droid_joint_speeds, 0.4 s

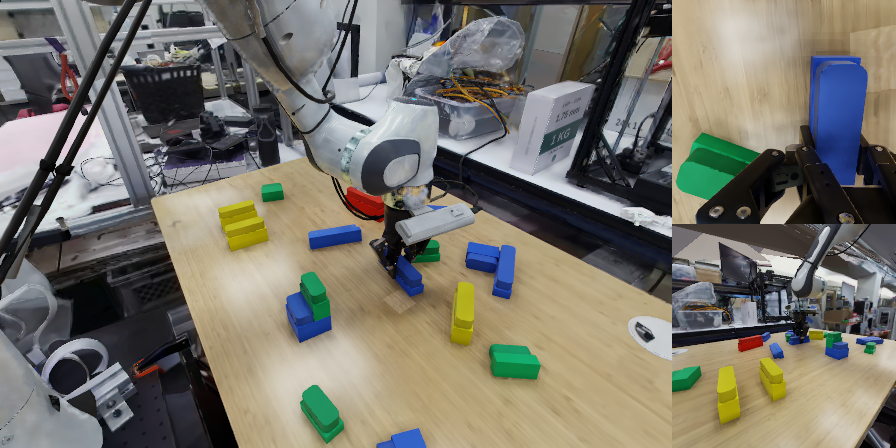R joints -5 35 7 -111 -6 146 -77, 618 14 22, -1 0 -100, -99 16 1, 31. Camera 224 -384 508, 44 71 -56, 83 -55 -5

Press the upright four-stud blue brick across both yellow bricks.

[0.12, -0.21, 0.07, -0.23, -0.02, 0.02, 0.21, 1.00]
